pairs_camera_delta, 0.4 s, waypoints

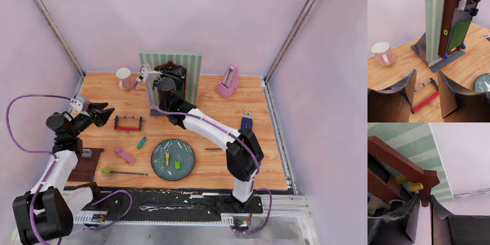R -22 -213 778, 2 -86 50, 40 -46 -80, 15. L -310 -65 797, 61 -69 38, 79 54 -29, 36. Camera 917, 2 -50 -86

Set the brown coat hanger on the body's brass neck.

R: position x=+0 y=+4 z=+7 rotation rx=-2.4 ry=-0.3 rz=+0.3 grip=-15 | L: position x=+0 y=+1 z=-1 rotation rx=-0.4 ry=+0.4 rz=-0.8 grip=-1
